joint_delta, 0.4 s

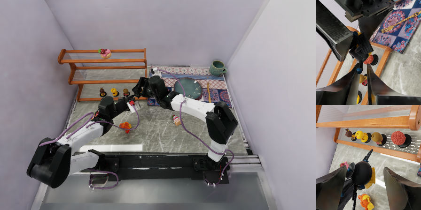R joints 46 106 76 8 6 44, 378 94 203, 72 59 -37, 28 -73 -62, 68. L joints -22 70 27 31 24 50, 335 128 187, 69 -71 -16, -58 -40 -71, 14. Camera -122 8 859, 52 -2 -86, -2 -100 2

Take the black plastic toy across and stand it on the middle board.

R504500501509506495499 L500500500500500500486
